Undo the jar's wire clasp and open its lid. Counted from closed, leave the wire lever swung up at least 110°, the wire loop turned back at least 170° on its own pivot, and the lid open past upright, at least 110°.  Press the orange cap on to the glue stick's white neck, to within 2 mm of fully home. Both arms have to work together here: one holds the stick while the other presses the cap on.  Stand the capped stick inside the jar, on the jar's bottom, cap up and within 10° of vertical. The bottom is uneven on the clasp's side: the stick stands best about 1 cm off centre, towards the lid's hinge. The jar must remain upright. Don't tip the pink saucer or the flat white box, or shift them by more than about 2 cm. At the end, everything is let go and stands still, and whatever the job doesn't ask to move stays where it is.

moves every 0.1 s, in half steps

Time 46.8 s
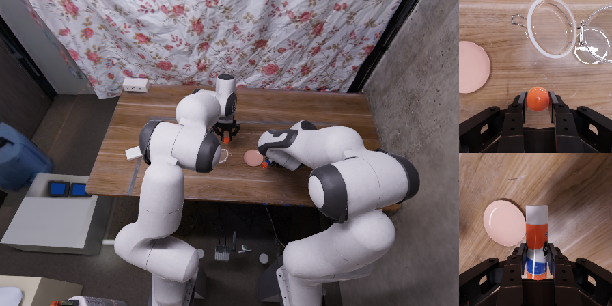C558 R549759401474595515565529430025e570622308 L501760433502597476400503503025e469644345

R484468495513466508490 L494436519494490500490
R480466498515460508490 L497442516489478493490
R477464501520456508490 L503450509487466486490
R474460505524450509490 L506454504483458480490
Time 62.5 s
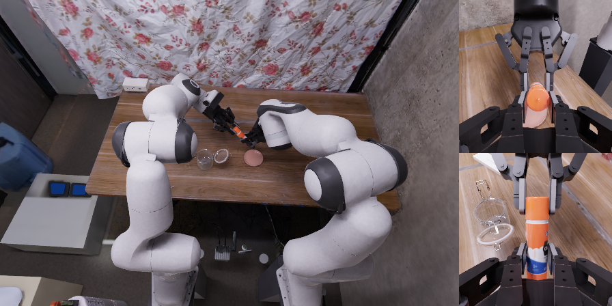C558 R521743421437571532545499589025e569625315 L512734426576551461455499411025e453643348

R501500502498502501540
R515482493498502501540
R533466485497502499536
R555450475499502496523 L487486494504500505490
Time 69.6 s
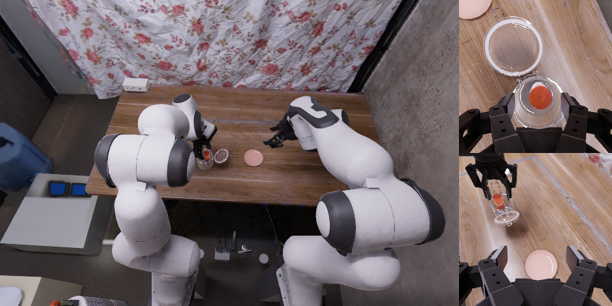C558 R544723410438571533546500589070e571619290 L477760412521597489455500411055e455627324

L500452506
L499418503
L496390495
L491372486
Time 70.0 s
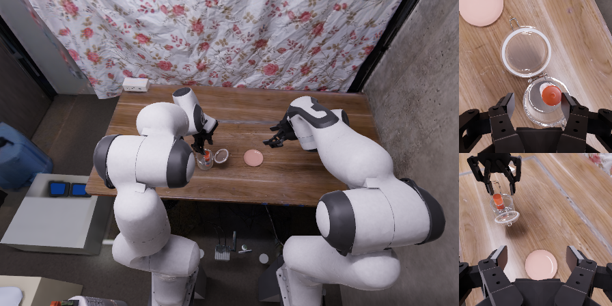C558 R544723410438571533546500589070e571619290 L479752415524597490454502411056e455626323

L485366482
L480400477498496507500
L476438474498496507500
L476472474497496509500
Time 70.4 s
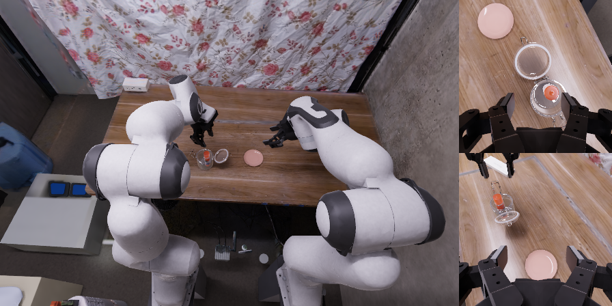C558 R544723410438571533546500589070e571619290 L480739416526596491454504411056e453623316

L476490474497496509500
L476496474495498510500
L477494476497498509500
L480492479496498508500
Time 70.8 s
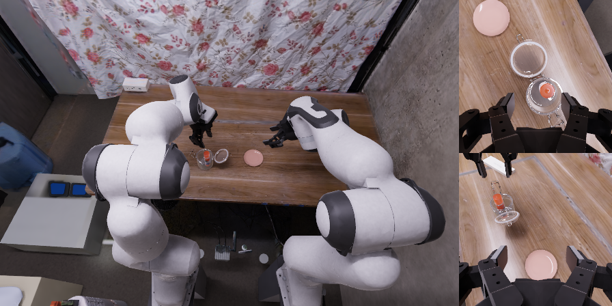C558 R544723410438571533546500589070e571619290 L478739414523597489454501411056e453623315

L488490483
L494488487
L497492492
L499496496
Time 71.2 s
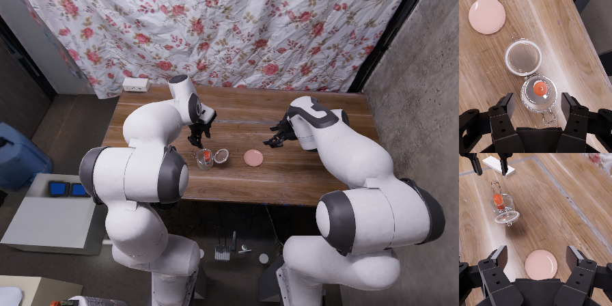C558 R544723410438571533546500589070e571619290 L477738413521597489455500411056e452622313

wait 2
L501504504
L501504504
L501502504
L501502504
L501502504
L501502504
L501502504
L501502504
L501502504
L501502504
L501502504
L501502504
R477510499500498500494 L493506504500496494500
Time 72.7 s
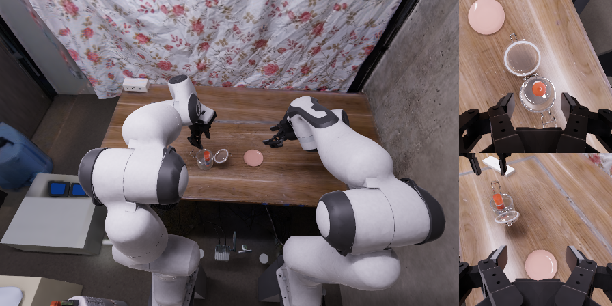C558 R544723410437571533546500589070e570619290 L477738412521597489455500411056e452622312

R451518498499498498494 L485508505499492490500
R425530496499498496494 L475512506497488484500
R411538494496496495500 L472512505495484480500
R407542493496498493500 L472514503496484476500
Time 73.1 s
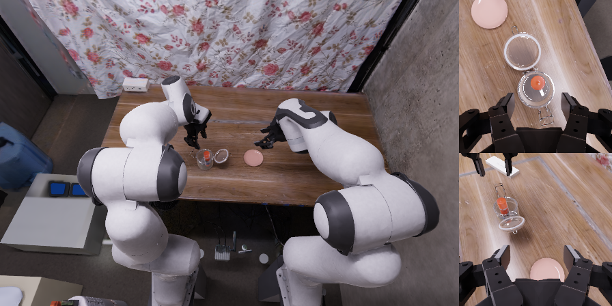C558 R533727409438572531544499590064e569619292 L472739413526596489461500408056e451622314

R437530496496500495500 L482510502497490480500
R439528500496502495500 L484508501497490478500
R437526502495502497500 L485508499497488478500
R425528504495502497500 L483508499495486474500
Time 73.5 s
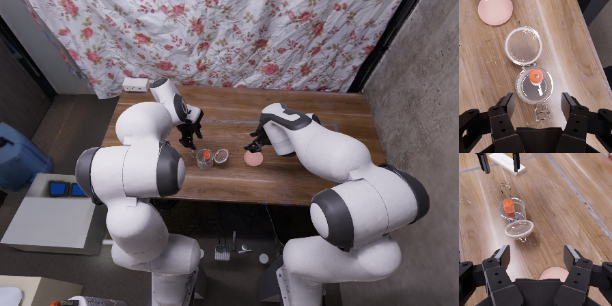C558 R521732408439574529542499591064e568620296 L468741413535593489468501405056e450623315

R438522504495502497500 L487506500497490480500
R434526503495504497500 L484506501497490478500
R430528505495504497500 L484506503497488478500
R421530503494504496500 L480506505497486473500
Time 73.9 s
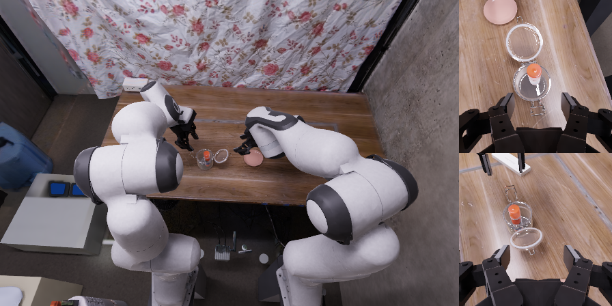C558 R512735408440575528542499591064e566621301 L464742413541591489474501404056e449623317

R436524505495504497500 L485506507499490479500
R432524506495502497500 L484506508499488477500
R429526507 L486506509499488477500
R420530508497504497500 L484506510498486475500
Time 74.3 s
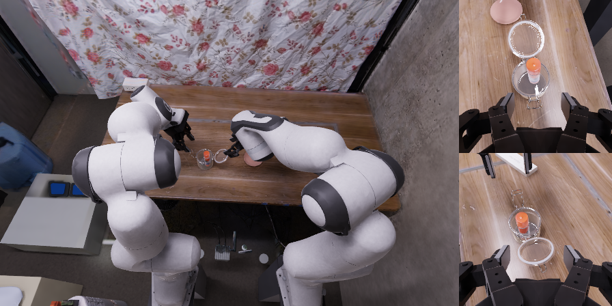C558 R501739407442577527540499591064e564622306 L460744412548587490480500402056e447624319

R437524508497504497500 L487504511499490479500
R433528508495504497500 L487506513499488477500
R430532511495502497500 L490506514500486475500
R432532512497502497500 L490508514500484475500
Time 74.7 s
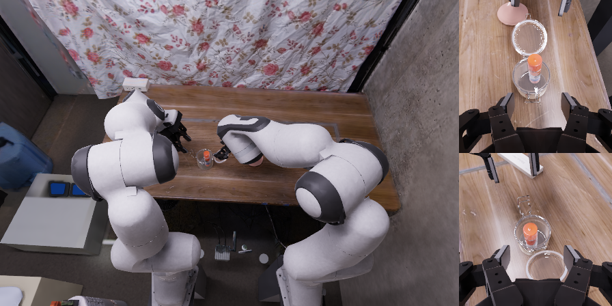C558 R491744406443578525540500592064e561625313 L457745413556583492487499401056e445625321

R434542516 L486518513501486477500
R437548521 L486526513501490478500
R456538521 L492520513502494482500
R465538527 L501526515504496486500
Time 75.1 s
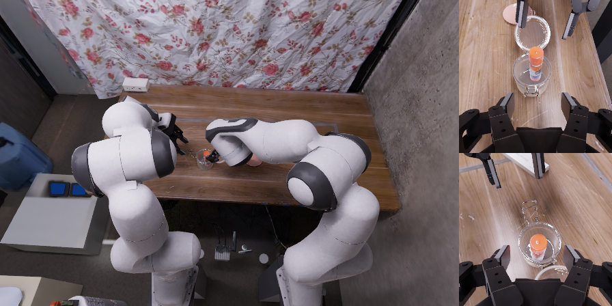C558 R482751407444579524540500592064e558629321 L454749412561579494492498400056e444627325

R472534529 L509528514505498490500
R474530528 L513530514506498492500
R478520522 L511522515506498494500
R479516520 L512520517506498494500
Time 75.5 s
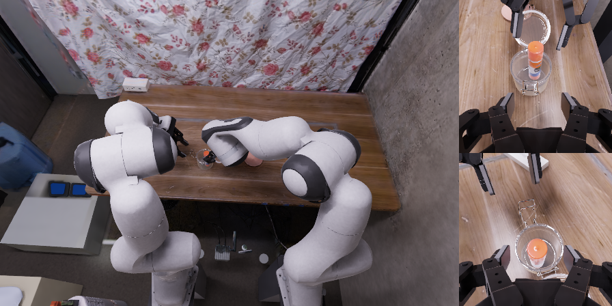C558 R479756409444579524541501591064e556633327 L454753412562578493493497400056e444628328

R481512519 L514518516506498494500
R483510518 L515516518507498496500
R483508518 L513516519507498496500
R485508518 L513516519507498496500
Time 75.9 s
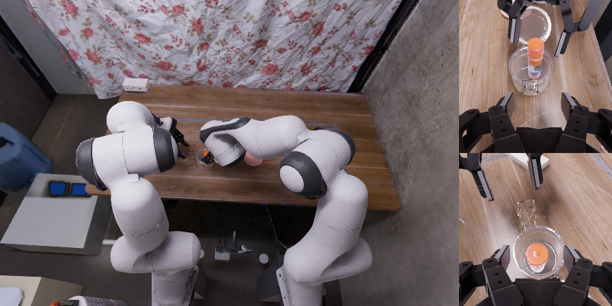C558 R477759410444579524541501591064e555635331 L455756412562578493493496400056e444629329

R485508518 L512516517509498495500
R485508518 L512516517509498495500
R488504515e508514523 L512512517509498495500
R492498513e510510518 L511506515507498496500
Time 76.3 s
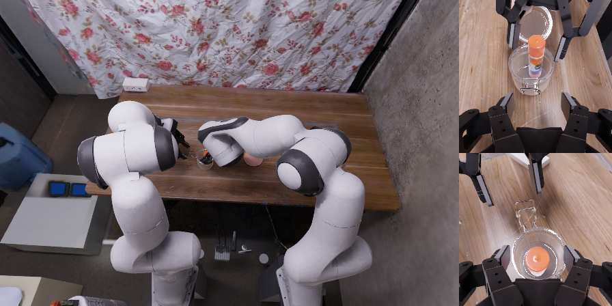C558 R475761410444579524541501591064e555637333 L455758412562578493493497400056e444630330

R496494512 L511502515507498496500
R501490515 L510500516507498496500
R504490518 L510500516507498496500
R504490518 L510500516507498496500
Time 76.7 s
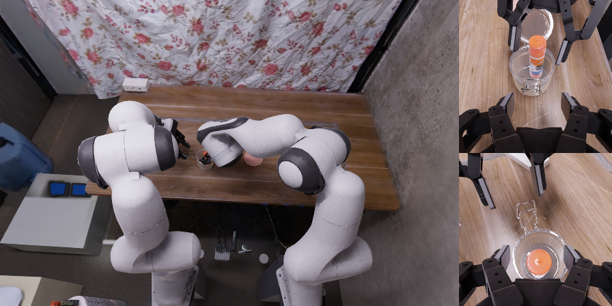C558 R474761411444579525542501591064e555638334 L456758413563577494493498400056e444630331

R503492514 L509500514505500496500
R501496508 L505502509
L502502506
hold
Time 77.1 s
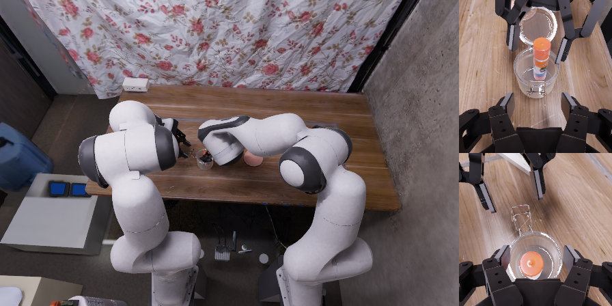C558 R475760412444579525541500591064e556638334 L456758414564577495493500400056e444630331

R497502497
hold
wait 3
R500506500 L509510497
R500516500 L518520496
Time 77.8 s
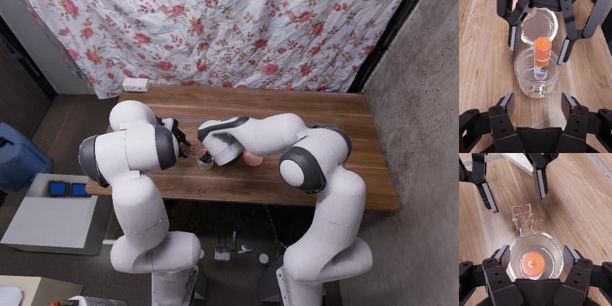C558 R475761412444579525541500591064e556638335 L457758414564577495493500400056e444631332

R500520500 L526528495
R500522500 L526534495
R500520500 L523532492
R501518502e520520529 L514522491
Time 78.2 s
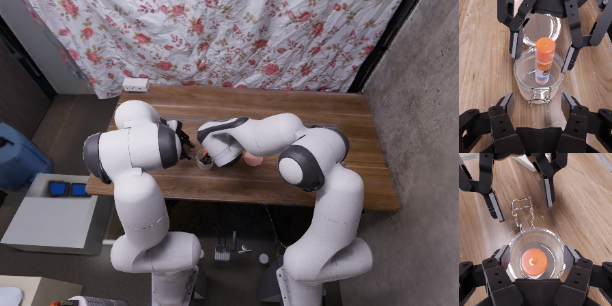C558 R475764412445579525541500591064e556640337 L461762415564576495492500400056e445632334

R501516502e525522532 L506512492
R501516502 L500504494
R501518504 L500500494
R503518501 L500500494502498499460
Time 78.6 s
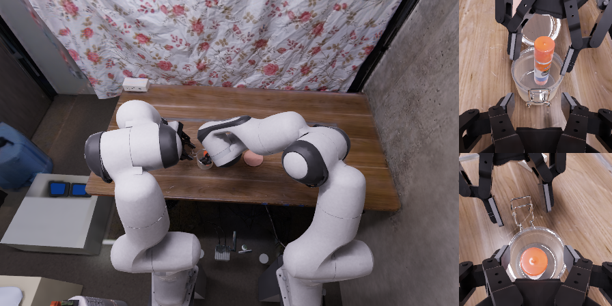C558 R474765412444578526541500591064e559642340 L461763415564576495493499400056e445632335

R502518499 L500500494502498499460
R503518497e518516521 L499500492502498499460
R504518494e517514520 L499498492500500500460
R504518494 L500496494500500500472
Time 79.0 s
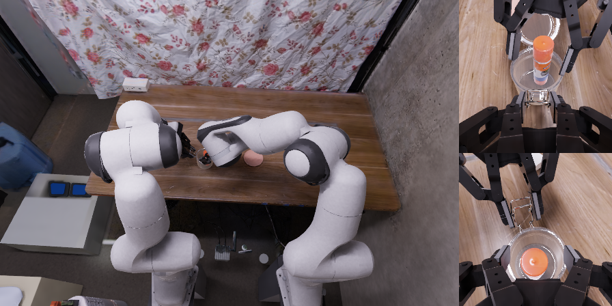C558 R474765413443578526541499591064e560643341 L461764415564576496493500400028e445632335

R506518494 L502496493500500500472
R506518494 L501496491499500485472
R506518494 L501494491497500473490
R506518494 L500494494496500457490
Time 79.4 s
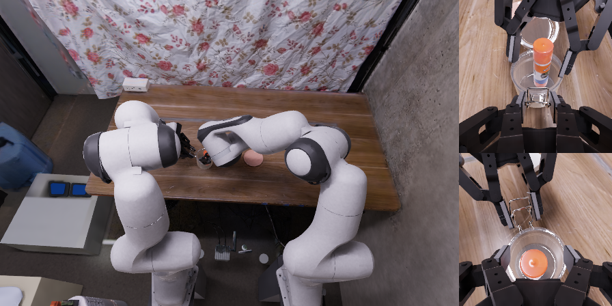C558 R474764413443578526541499591064e561644342 L461763414569573497495501400028e443633336

R508518493e518512515 L498498494495502447490
R509518495e520512516 L499500498493504441490
R511520496 L501504502492506439490
R514520497 L504504505492506439490
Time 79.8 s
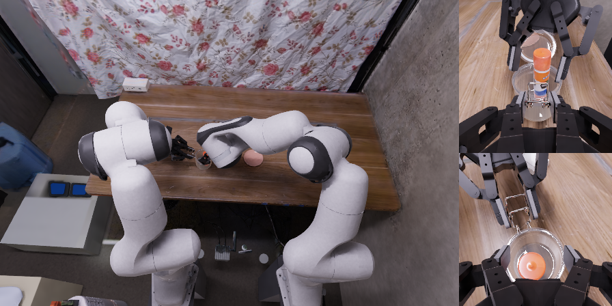C558 R473764412443578526540499592064e563644343 L460762413586552498496502400028e437639341

R516520497 L504504507492508439490
R516520497497504497500 L504504507493508456490
R516520497497504497500 L504504507495508472490
R515520495497504497500 L506504504496506487490
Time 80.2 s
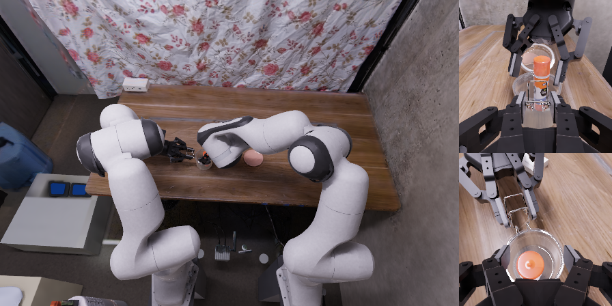C558 R473765413443578526540499591064e563645344 L460763413594533496496500400028e430647348

R513518494 L506500504497506492490
R513518494 L506500504499506496522
R513518494 L503500503497506497522
R510518492 L503500501497504497522
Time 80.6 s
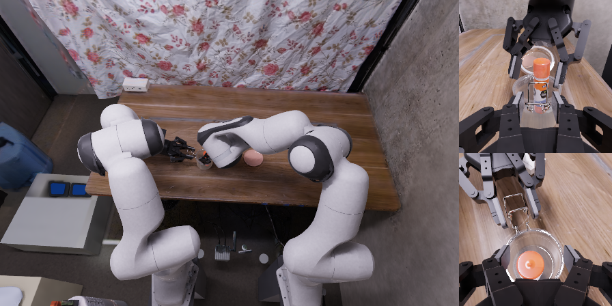C558 R474765413443578527542499591064e563645344 L461762413595531495494500400040e429648349

R509518490 L500502500497504499516
R509518490e509506508 L494506500
R509516490 L492506501
R509518489 L493504498
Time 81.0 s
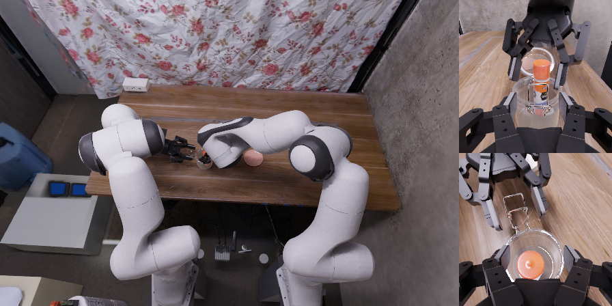C558 R473765413443578527542500591064e564645344 L462762414595529494493500400050e429649350

R509518489 L492502496
R510516486 L494502496
R510516486 L495500497
R510516486
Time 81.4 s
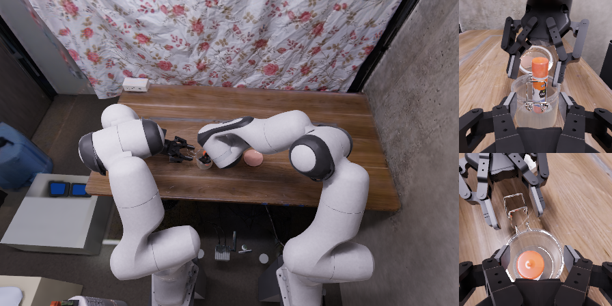C558 R473765414443578527542500591064e564645344 L461763414595530493493500400050e429649350

R510516486
R510516486
R510516486
R510516486
R510516486
R510510486 L484488501
R510502486 L465478501
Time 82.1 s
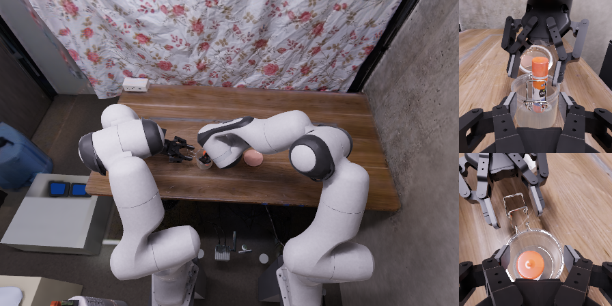C558 R473765414443578527542500591064e564645344 L460763414595531493493499400050e429649350

R510494486 L446468503
R510488486 L434460505
R510476486 L430456505
R510464486 L432456504
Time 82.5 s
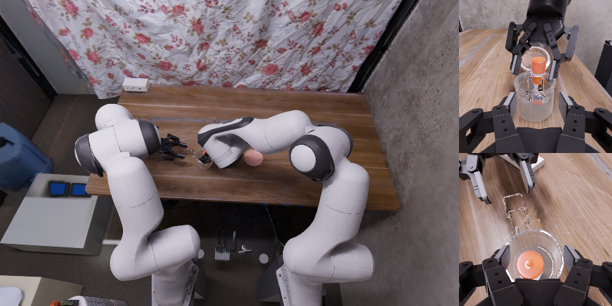C558 R474765414443578527542500591064e564645344 L451759414595531492492499400050e427649349

R522442478 L454466503
R532420470 L475476502
R541406465 L494484500
R546406461 L503490497
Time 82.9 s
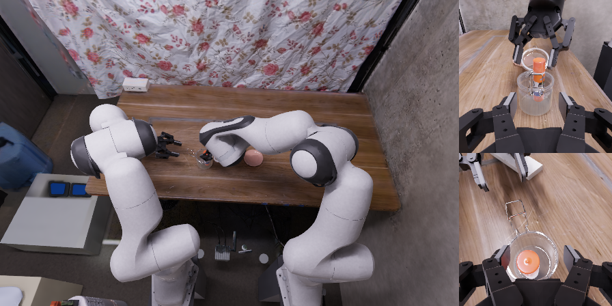C558 R476758414443578526542500591064e564639338 L446756415595531493493499400050e425649348

R548416461 L505490496
R544436462 L503490497
R538450464 L503492497
R531458468 L503492497
